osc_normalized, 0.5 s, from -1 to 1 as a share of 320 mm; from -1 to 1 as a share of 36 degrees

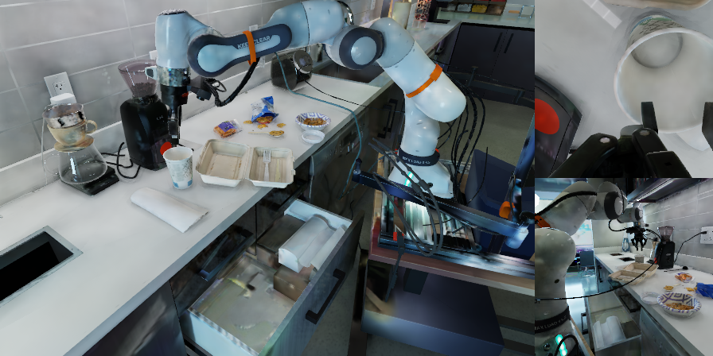R 716 360 167, 11 6 -99, -43 90 0, 32. Camera 173 1139 630, 26 -79 -56, -95 -31 0

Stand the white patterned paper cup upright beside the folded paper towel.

[-0.004, 0.005, -0.079, 0.029, -0.033, 0.018, 0.24]
